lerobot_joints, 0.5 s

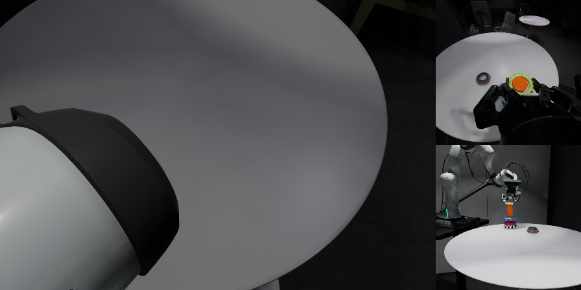R joints 23 16 1 -125 -65 117 -45, 558 56 190, 32 -74 -59, -91 -42 3, 64. Camera -2 -7 938, 55 -19 -81, -34 -94 -1
{"j1.pos": 23.3, "j2.pos": 16.1, "j3.pos": 1.0, "j4.pos": -124.8, "j5.pos": -64.9, "j6.pos": 117.2, "j7.pos": -45.0, "grip.pos": 73}

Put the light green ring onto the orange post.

{"j1.pos": 23.7, "j2.pos": 24.9, "j3.pos": 0.0, "j4.pos": -121.6, "j5.pos": -69.6, "j6.pos": 119.3, "j7.pos": -38.1, "grip.pos": 28}
